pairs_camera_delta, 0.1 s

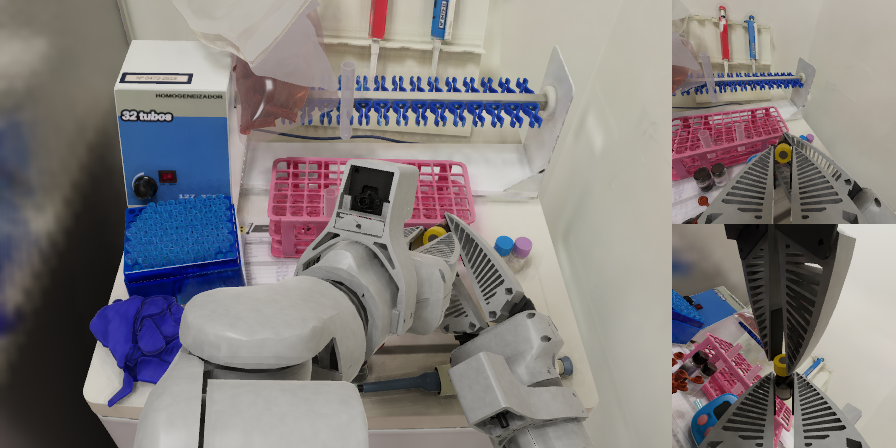R 112 10 651, -33 -82 48, 72 -54 -43, 23. L 93 17 609, 40 -17 90, 91 20 -37, 21. Camera 612, 2 -66 -75

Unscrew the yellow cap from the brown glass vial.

R: position x=+0 y=+0 z=+0 rotation rx=+0.1 ry=-0.1 rz=+0.0 grip=-4 | L: position x=+1 y=+1 z=-2 rotation rx=-0.2 ry=+0.2 rz=+0.1 grip=-3
